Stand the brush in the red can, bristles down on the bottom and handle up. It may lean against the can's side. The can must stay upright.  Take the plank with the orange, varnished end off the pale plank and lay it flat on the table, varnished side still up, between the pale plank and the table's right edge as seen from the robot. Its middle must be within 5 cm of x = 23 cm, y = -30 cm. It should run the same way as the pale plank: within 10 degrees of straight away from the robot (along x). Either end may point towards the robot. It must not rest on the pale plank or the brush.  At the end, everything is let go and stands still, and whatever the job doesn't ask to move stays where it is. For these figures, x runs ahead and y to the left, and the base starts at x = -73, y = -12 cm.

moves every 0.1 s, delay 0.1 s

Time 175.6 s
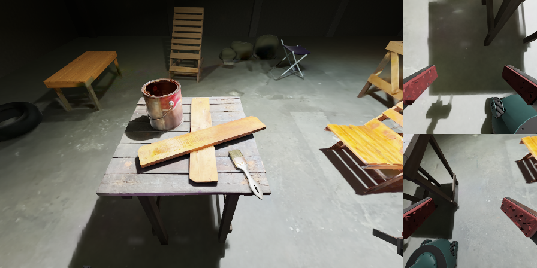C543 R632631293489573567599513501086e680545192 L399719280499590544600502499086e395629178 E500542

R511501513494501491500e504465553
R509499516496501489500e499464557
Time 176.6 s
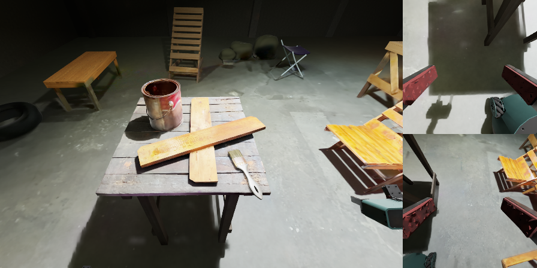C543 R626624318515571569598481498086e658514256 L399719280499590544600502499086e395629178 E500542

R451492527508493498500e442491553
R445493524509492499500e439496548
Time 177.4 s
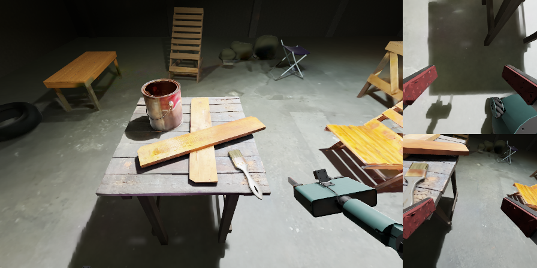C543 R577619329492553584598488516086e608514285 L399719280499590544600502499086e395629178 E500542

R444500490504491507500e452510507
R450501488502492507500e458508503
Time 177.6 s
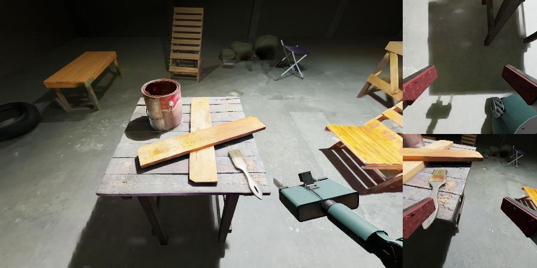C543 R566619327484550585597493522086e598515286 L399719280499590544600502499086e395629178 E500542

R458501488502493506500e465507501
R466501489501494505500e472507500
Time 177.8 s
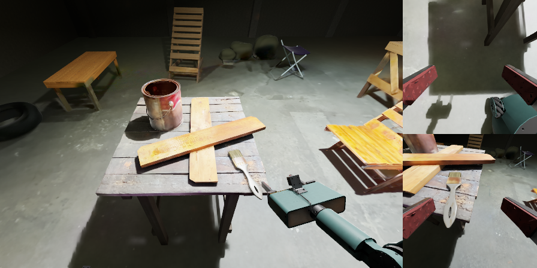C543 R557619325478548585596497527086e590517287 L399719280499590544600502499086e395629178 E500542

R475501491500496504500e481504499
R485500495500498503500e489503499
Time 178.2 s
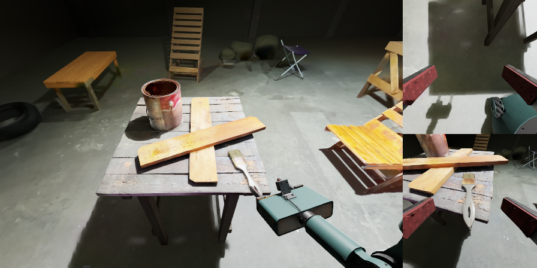C543 R551619323473547584595500530086e585518287 L399719280499590544600502499086e395629178 E500542

hold
hold
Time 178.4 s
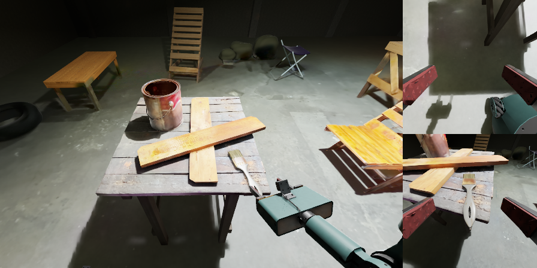C543 R551619323473547584595500530086e585518287 L399719280499590544600502499086e395629178 E500542

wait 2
R498510506e498510504
R496532518e496529511
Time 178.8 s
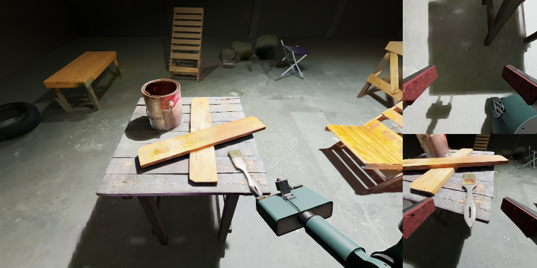C543 R550621324473546584595501530086e584521288 L399719280499590544600502499086e395629178 E500542

R494548525e494544514
R495541518e495537510
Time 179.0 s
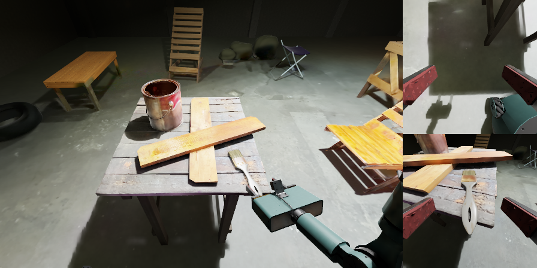C543 R549631329473546584595501530086e583528290 L399719280499590544600502499086e395630178 E500542

R498519507e498517504
R499504501
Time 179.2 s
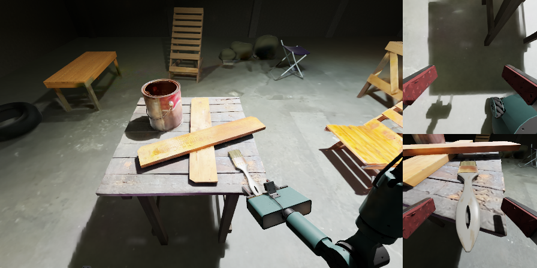C543 R548635331473547584595501530086e583532291 L399719280499590544600502499086e395630178 E500542

hold
hold
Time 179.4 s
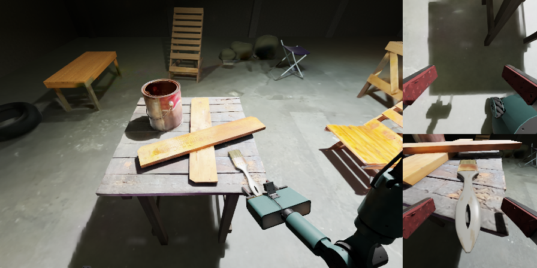C543 R548635331473547584595501530086e583533291 L399719280499590544600502499086e395630178 E500542

hold
R500502500500499500474
R500502500500499500474
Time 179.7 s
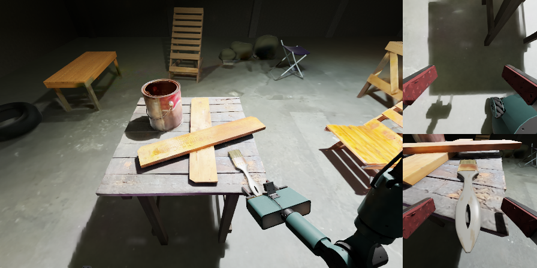C543 R548636331473546584595501531072e583533291 L399719280499590544600502499086e395630178 E500542

R500502500500500500487
R499502500
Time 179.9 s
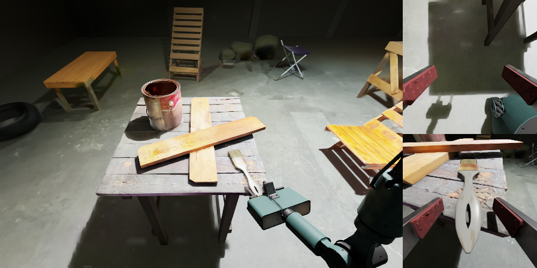C543 R548636331472547584595501531061e583533291 L399719280499590544600502499086e395630178 E500542

R499503500
R500503500
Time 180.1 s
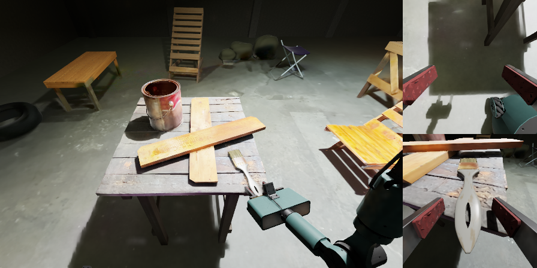C543 R548637331472547584595501531060e583534291 L399719280499590544600502499086e395630178 E500542

R500502500
R500502500
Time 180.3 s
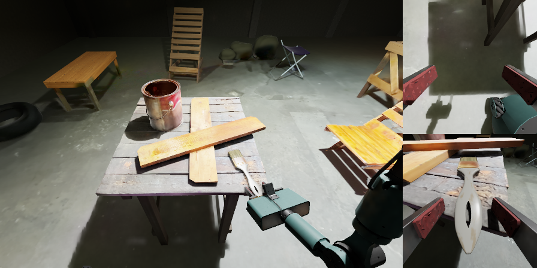C543 R548637331472547584595501531060e583534292 L399719280499590544600502499086e395630178 E500542

R500503500
R500503500
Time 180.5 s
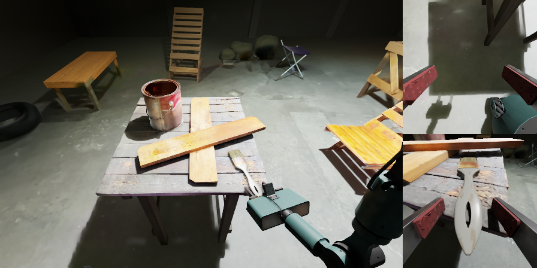C543 R548637331472546584595500531060e583535292 L399719280499590544600502499086e395630179 E500542

R500500500
hold
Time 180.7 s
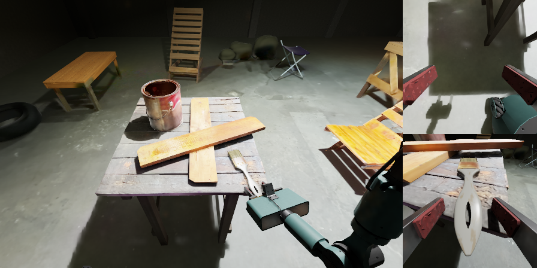C543 R548637332472546584595500531060e582535292 L399719280499590544600502499086e395630179 E500542

hold
hold
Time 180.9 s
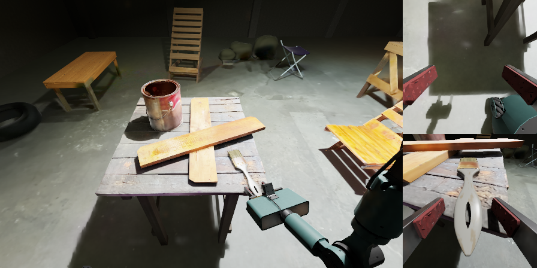C543 R548637332472546584595500531060e582535292 L399719280499590544600502499086e395630179 E500542

R500500499500500500460
R500500500500500500460
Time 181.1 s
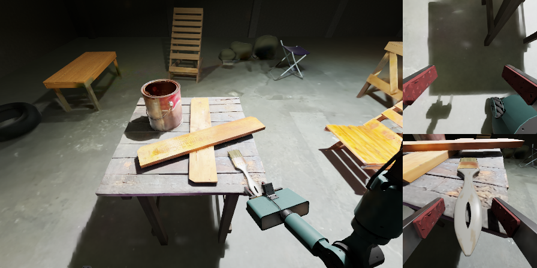C543 R548637332473546584595501531045e582534292 L399719280499590544600502499086e395630179 E500542

R500500500500500500460
R499501500500500500466
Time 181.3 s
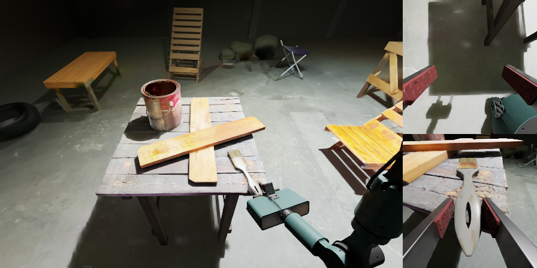C543 R548637332473546584595501531035e582535292 L399719280499590544600502499086e395630179 E500542

R499501500500500500466
R500500500500500500466
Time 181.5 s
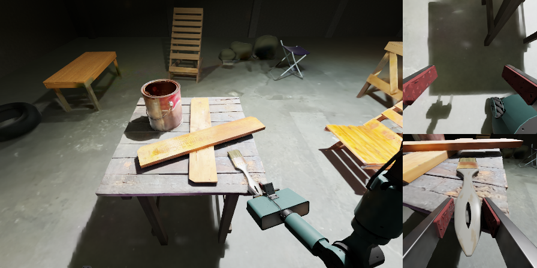C543 R548637332473546584595500531035e582533291 L399719280499590544600502499086e395630179 E500542

R500478500
R499455500
R499445501
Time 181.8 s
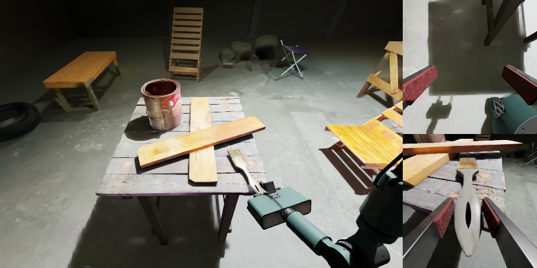C543 R548629331473547584595501531035e584525289 L399719280499590544600502499086e395629178 E500542

R500446501
R500468502
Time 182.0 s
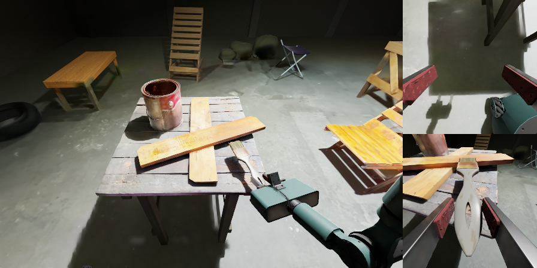C543 R548617331472547584595501531035e586515285 L399719280499590544600502499086e395629178 E500542

R500490501
hold
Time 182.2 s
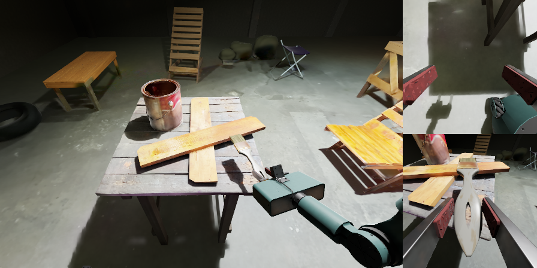C543 R548615331472546584595501531035e587511284 L399719280499590544600502499086e395630178 E500542

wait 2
R499499503500501501490e500501501
R498495509501504504490e500499500
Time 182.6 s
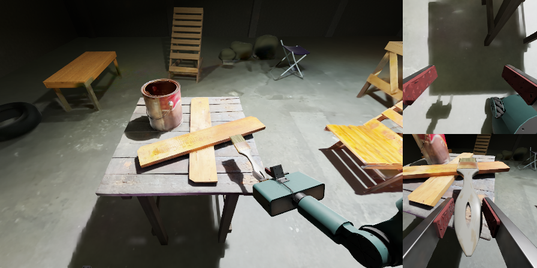C543 R548615331473546584595501530035e587511284 L399719280499590544600502499086e395630178 E500542

R497488516501508509490e501498499
R496482523501513514490e503495498
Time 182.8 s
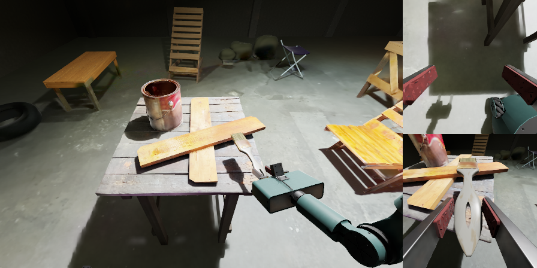C543 R547613334474544586597507525035e587511283 L399719280499590544600502499086e395630178 E500542

R495476529501517518490e503494498
R495471533501519522490e504492497
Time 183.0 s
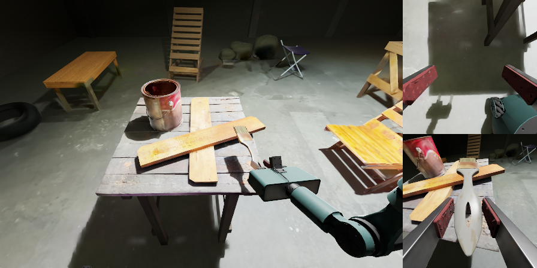C543 R546608340480541589597520513035e588510283 L399719280499590544600502499086e395630178 E500542

R496466535501522527490e505491497
R497463536500524531490e506490496
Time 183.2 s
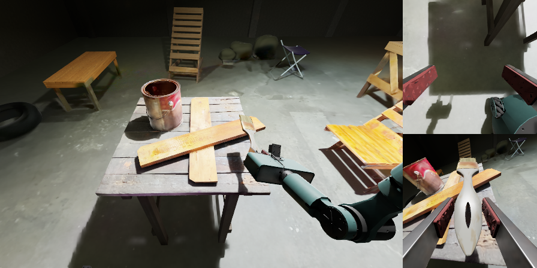C543 R545601348487538592592539497035e589508282 L399719280499590544600502499086e395630178 E500542

R498460534499526535490e507490496
R498459531499527538490e507490496
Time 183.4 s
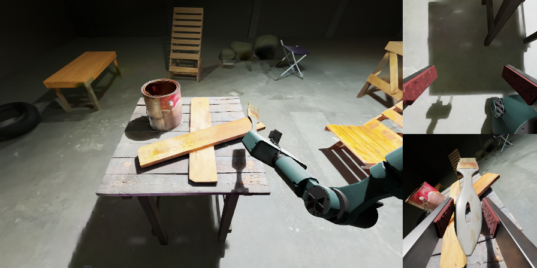C543 R545592355496536593576561480035e590506281 L399719280499590544600502499086e395630178 E500542

R498459528499527541490e507490495
R497460523497527544490e508490495
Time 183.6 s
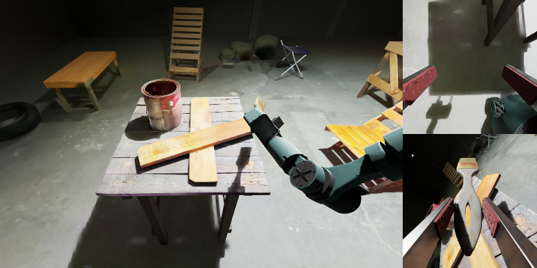C543 R545584361503538593548581466035e592503280 L399719280499590544600502499086e395630178 E500542

R495461518496527546490e509490495
R492463514496526547490e509491495
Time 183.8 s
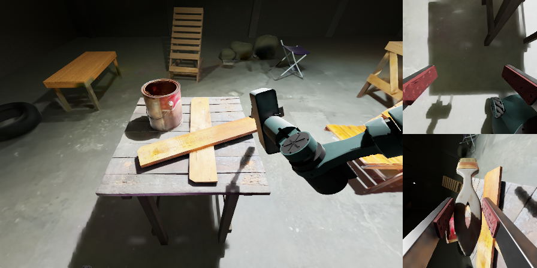C543 R544575365508543590510589456035e594501279 L399719280499590544600502499086e395630178 E500542

R488465510495525547490e509491495
R485465506493523546490e509491495
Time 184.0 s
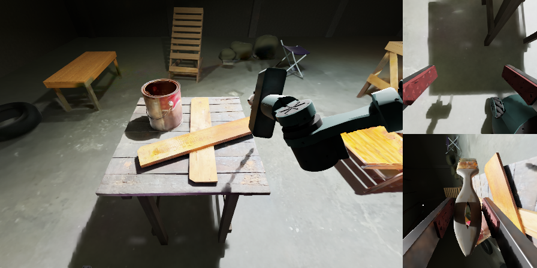C543 R541568367509550586469584455035e596499278 L399719280499590544600502499086e395630178 E500542

R483466503492521545490e509492495
R481467501492520543490e509493495
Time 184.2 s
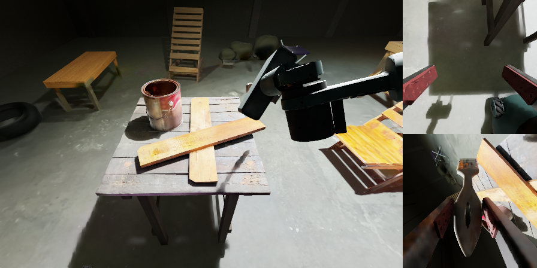C543 R538560368504558582436564458035e598498277 L399719280499590544600502499086e395630179 E500542

R480468499492517539490e507494496
R481470497493514534490e507495496
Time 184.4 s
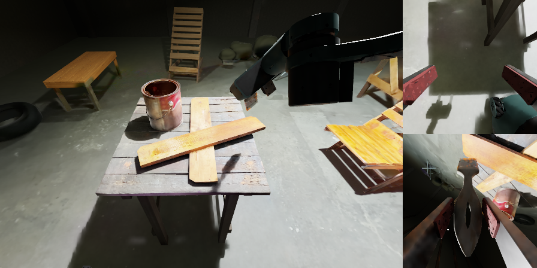C543 R533554367496563578415539464035e599496276 L399719280499590544600502499086e395630179 E500542

R483473497493512530490e506496497
R485477497493509524490e505497497
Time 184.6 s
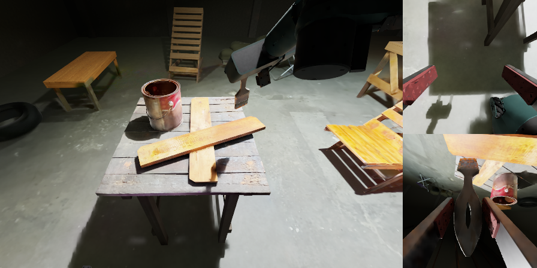C543 R530548367489565575406517471035e601495275 L399719280499590544600502499086e395630179 E500542

R489482498495507517490e503498498
R494490499498504510490e502499499
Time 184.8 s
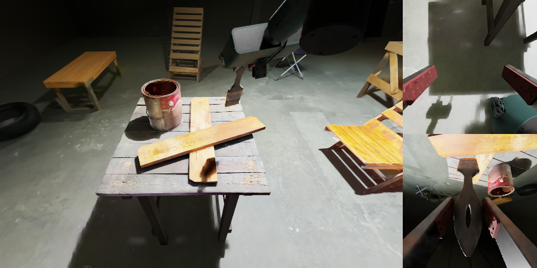C543 R528544366484567573403503476035e601495275 L399719280499590544600502499086e395630179 E500542

R498497499499501504490e501499499
hold
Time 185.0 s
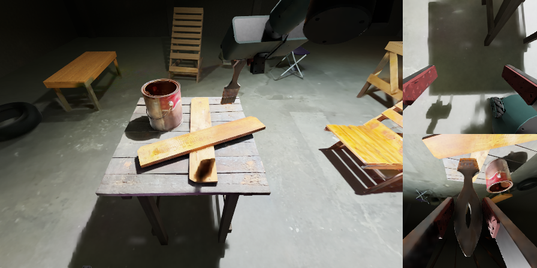C543 R527543366482567572403499477035e602495275 L399719280499590544600502499086e395630179 E500542

hold
hold
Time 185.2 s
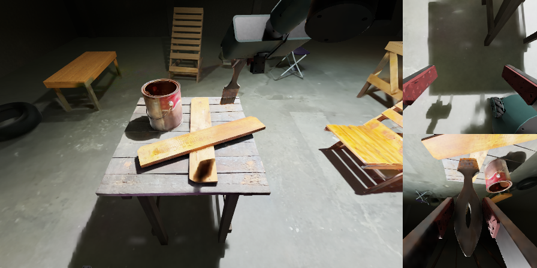C543 R527543366482567572403499477035e602494275 L399719280499590544600502499086e395630178 E500542

hold
B504497506
B508495511
B512492515
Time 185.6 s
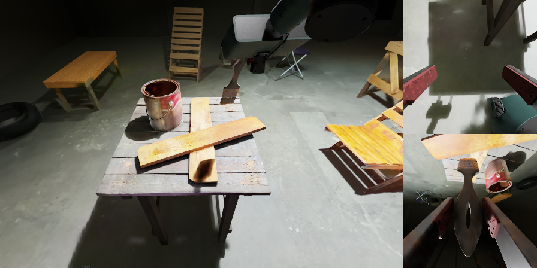C543 R526543366482567572403499477035e601494276 L398719280498590544600502500086e395630178 E500542

B515491518
B516490518
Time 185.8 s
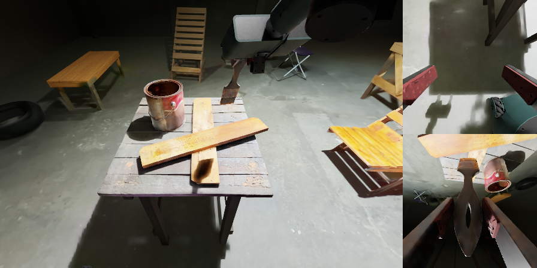C542 R526542368482567572403499478035e601493276 L397717282499590544600502499086e393628181 E500542

B516490518
B516489518
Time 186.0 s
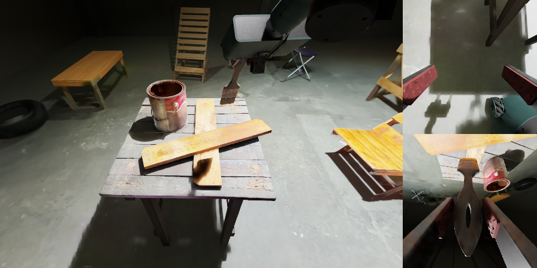C543 R525541368482567572403499476035e600493277 L397717281498590544600502500086e394628180 E500542

B515489518
B515489518
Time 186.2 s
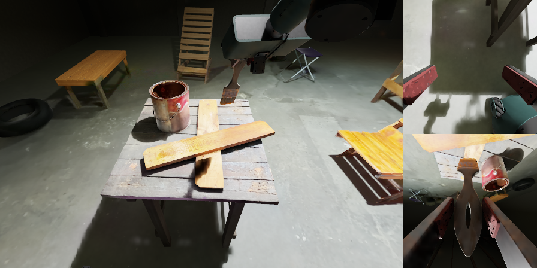C543 R527543369483567572402499478035e601495277 L398719284499590544600502499086e393630183 E500542

B515489518
B515490518
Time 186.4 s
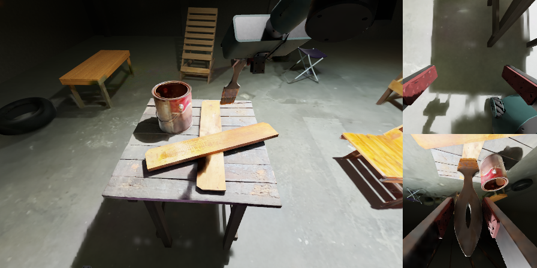C542 R524542367482567572403499477035e599494276 L396718281499590544600502500086e393629180 E500542

B516490518
B516490518
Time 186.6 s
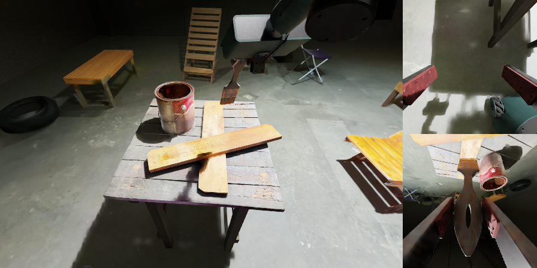C542 R519541371481567572403499476035e595492280 L391716284498590544600502500086e389627183 E500542

B516489519
B515489519
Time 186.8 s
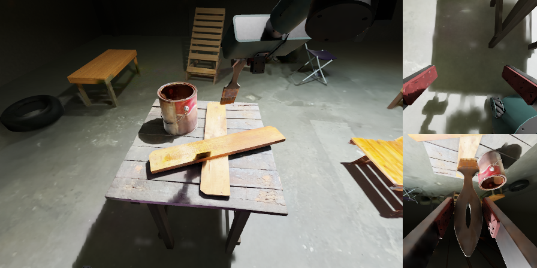C543 R522543367482567572403499477035e598494275 L394719280499590544600502500086e391629179 E500542

B515489519
B515489518
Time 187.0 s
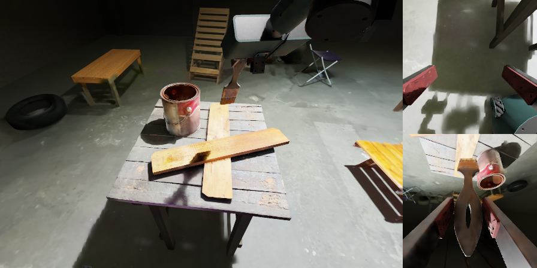C542 R526542368482567572403499477035e600493277 L397718282499590544600502499086e393629181 E500542

B515489518
B515489518
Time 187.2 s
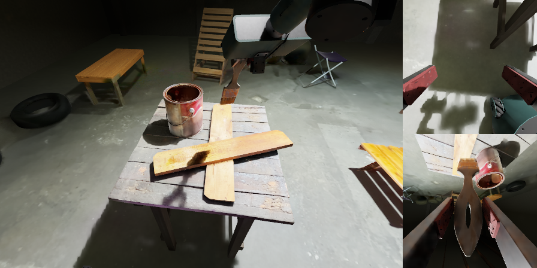C542 R526542368482567572403499477035e600493277 L397718282499590544600502499086e393629181 E500542

B515490518
B515490518
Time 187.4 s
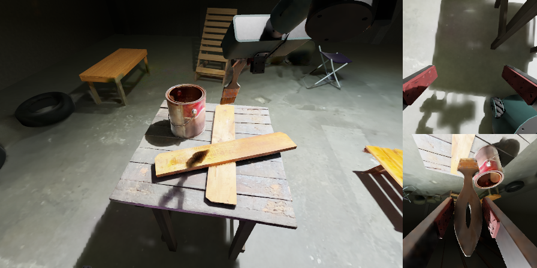C543 R522541368483567572402499478035e596492276 L393716283499590544600502498086e388627182 E500542

B516490518
B516489519
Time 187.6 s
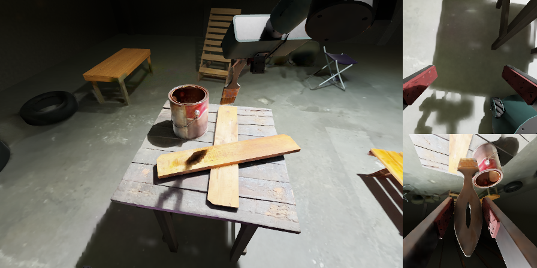C542 R525540366482567572403499477035e600491275 L397716280499590544600502499086e393627179 E500542

B516489519
B515489519
